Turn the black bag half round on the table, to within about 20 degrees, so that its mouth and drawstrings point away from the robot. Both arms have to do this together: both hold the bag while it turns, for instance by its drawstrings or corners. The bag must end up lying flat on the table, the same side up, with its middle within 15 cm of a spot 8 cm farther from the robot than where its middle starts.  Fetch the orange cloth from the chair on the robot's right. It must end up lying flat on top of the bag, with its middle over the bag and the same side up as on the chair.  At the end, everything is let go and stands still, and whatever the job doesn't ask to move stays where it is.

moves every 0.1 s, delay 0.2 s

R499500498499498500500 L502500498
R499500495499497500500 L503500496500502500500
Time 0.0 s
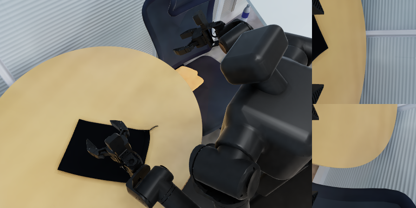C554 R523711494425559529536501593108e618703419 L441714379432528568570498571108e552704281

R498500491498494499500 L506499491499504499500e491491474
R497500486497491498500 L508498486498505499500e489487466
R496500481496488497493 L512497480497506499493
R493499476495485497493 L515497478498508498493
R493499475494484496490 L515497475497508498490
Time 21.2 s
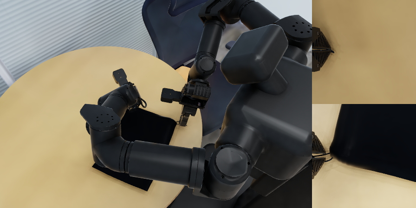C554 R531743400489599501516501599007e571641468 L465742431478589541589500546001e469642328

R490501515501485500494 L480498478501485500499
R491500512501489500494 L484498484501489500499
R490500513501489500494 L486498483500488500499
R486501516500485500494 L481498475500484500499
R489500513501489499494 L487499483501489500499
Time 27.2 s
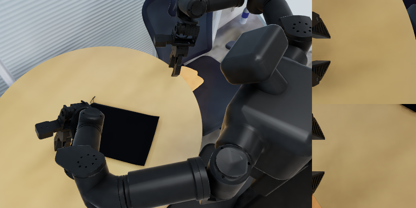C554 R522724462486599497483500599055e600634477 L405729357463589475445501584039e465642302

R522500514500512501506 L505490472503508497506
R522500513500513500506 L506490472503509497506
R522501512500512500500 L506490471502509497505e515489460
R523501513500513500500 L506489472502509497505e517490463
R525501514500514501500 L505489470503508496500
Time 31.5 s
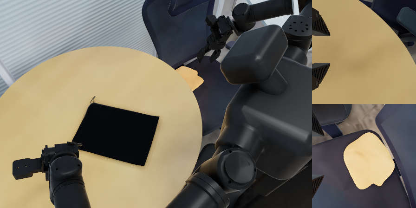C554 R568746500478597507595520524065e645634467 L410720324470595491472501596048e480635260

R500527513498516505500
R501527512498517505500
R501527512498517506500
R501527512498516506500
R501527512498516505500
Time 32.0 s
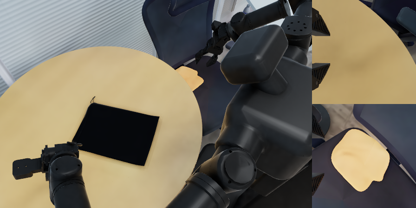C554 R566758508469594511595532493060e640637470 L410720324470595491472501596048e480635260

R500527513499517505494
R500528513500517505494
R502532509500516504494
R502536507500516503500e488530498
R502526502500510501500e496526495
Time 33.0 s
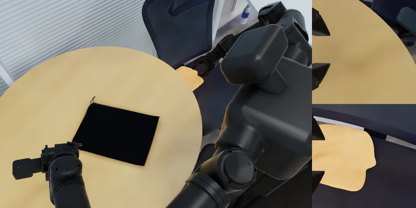C554 R565784517466590528575544451053e628656470 L410720324470595491472501596048e480635260

R501517502500506500500
R499518498500506501500
R500514499500505501500e499519489
R500511500500504500500
R501510500499504500500
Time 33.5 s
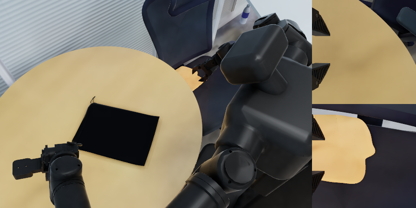C554 R566795517469590532568544442053e625667465 L410720324470595491472501596048e480635260

R500508500499503500500
R499507500500503500500e501513490
R498507500e502515488
R500509499499504501500
R502505500
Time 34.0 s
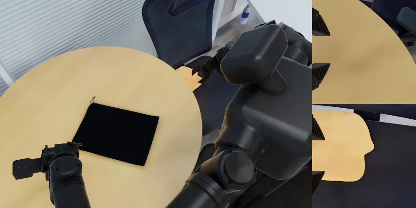C554 R566800517471590534565544439053e624673462 L410720324470595491472501596048e480635260

hold
Re502503497
Re502503497
hold
hold
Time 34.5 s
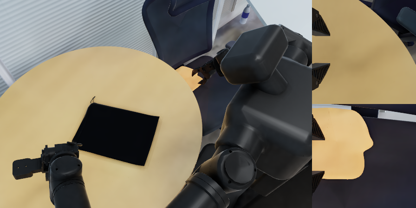C554 R566801517472590534564544437053e624676459 L410720324470595491472501596048e480635260

hold
hold
R499503500
R499507499
R499515498
R499520498e489521484
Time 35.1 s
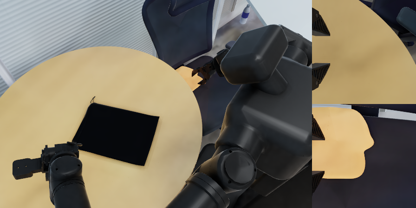C554 R566802517472590534563544436053e624677458 L410720324470595491472501596048e480635260

R500523497e486523482
R502522497499501500500
R502514500
R499507502
R499508500
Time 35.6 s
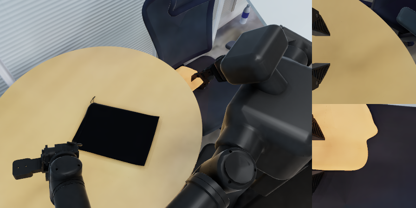C554 R566812515472590533564543436053e618685453 L410720324470595491472501596048e480635260

R499507499
R499506500
R501504499501500500482
R503503496501500500482
R503502496500499499486
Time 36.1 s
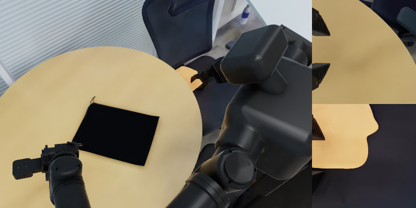C554 R566815515472590533563544436053e613687451 L410720324470595491472501596048e480635260

R505502497500500499477
R505503496500500500481e505504494
R505504495500500500469e504505493
R505506495500501500477
R504504497500500500487
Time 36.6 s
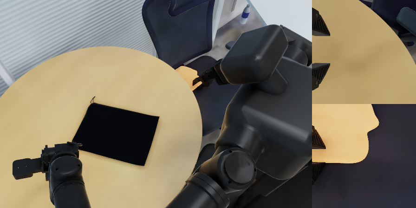C554 R567816514472590534564544437019e615688450 L410720324470595491472501596048e480635260

R504503498499500500492
R504502497499500499492
R504502497500500499492
R503502498
R503502498
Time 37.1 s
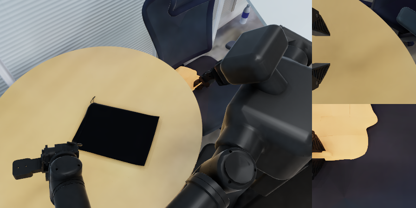C554 R567817514471590534564544437009e615689449 L410720324470595491472501596048e480635260

R503502498
R503502498
R503502498
R503502498
R503502498
R503502498
R503502498
R503502498
R503502498
R502496498499499498492
R501490497498498497492
R496474498496495495492
R491461500495492494492
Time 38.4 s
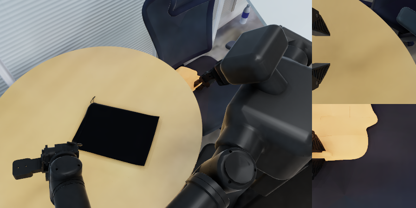C554 R568817513472590533564543437009e616688449 L410720324470595491472501596048e480635260

R487448502494490493492
R487443500493489491492
R485439502494489491492
R484439502495488491492e507475516
R484439501496488491492e503479513
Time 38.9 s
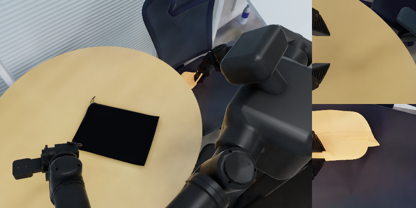C554 R566795510484597517579523443009e625675460 L410720324470595491472501596048e480635260

R483439502496489491492
R484438503498488493492
R483437504499487497492
R487438502500486500492
R487438503502486502492
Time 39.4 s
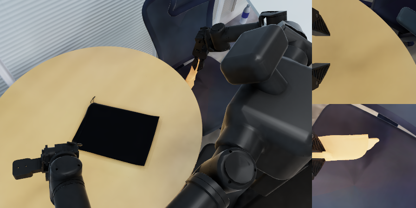C554 R562767508500600506592502461009e627662467 L410720324470595491472501596048e480635260

R490438502502486503492
R490438501502486504492
R491438503502486504492
R491439502502485504492
R491438502502485504492
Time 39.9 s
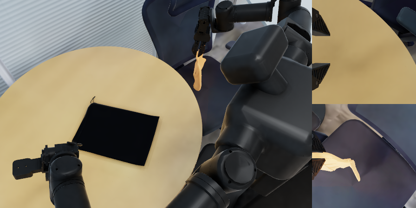C554 R558740508497600506598504482009e633648471 L410720324470595491472501596048e480635260

R491437502501486504492
R490437501501486505492
R490438503501486505492
R491444503501488504492
R490450502501490505492
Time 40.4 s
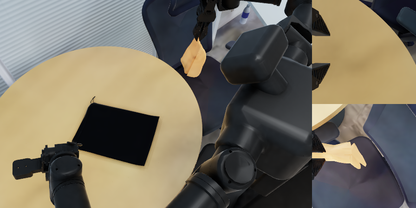C554 R555708507489599503599510512009e636635471 L410720324470595491472501596048e480635260

R492464501500492504492
R494475502501495503492e494506502
R495488500
R497495499
R498499499
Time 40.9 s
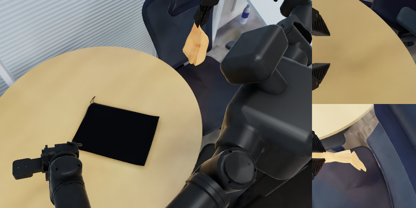C554 R553690508485599502596514526009e634635472 L410720324470595491472501596048e480635260

R498498499
R498498500
R498498500
hold
hold
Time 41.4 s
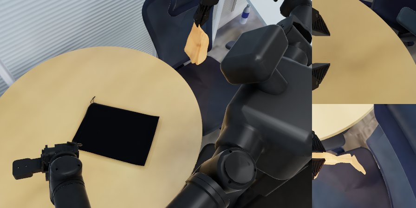C554 R552690507484599502595515526009e634635472 L410720324470595491472501596048e480635260

hold
hold
hold
hold
hold
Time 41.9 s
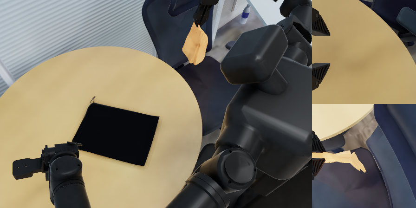C554 R552690507484599502595515526009e634636472 L410720324470595491472501596048e480635260

hold
hold
hold
hold
hold
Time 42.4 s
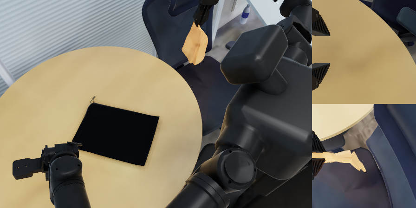C554 R552690507484599502595515526009e634636472 L410720324470595491472501596048e480635260

hold
hold
hold
hold
hold
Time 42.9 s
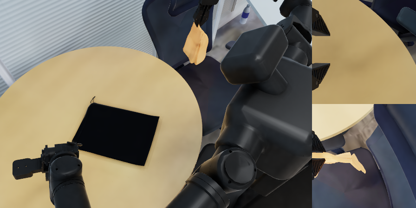C554 R552690507484599502595515526009e634636472 L410720324470595491472501596048e480635260

hold
hold
hold
hold
hold
